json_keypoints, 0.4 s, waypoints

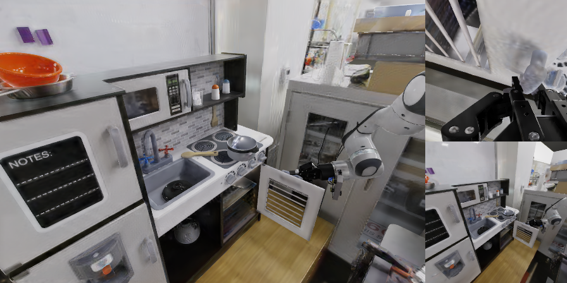R 546 -308 132, 76 63 -18, -3 30 95, 19. Camera 221 451 732, 66 -58 -48, -67 -74 -4
{"arm": {"points": [455.4, -384.0, 153.6, 546.6, -314.4, 113.3, 545.5, -302.5, 150.9]}}

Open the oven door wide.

{"arm": {"points": [465.0, -397.7, 149.0, 552.3, -320.0, 120.1, 551.5, -314.4, 139.7]}}
